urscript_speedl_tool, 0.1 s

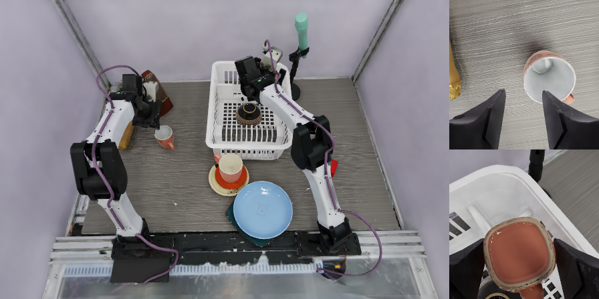R 160 773 749, 56 36 75, 81 -2 -59, 73. L -288 827 587, 7 88 46, 99 -1 -14, 43. Camera 958, -2 87 50, 100 2 0

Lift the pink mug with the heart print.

speedl(in_tool([-0.033, -0.034, 0.062, 0.25, 0.06, 0.28]), a=5) # right
rq_move(160) # right
speedl(in_tool([-0.011, -0.006, 0.095, 0.04, 0.19, 0.00]), a=5) # left
rq_move(131) # left
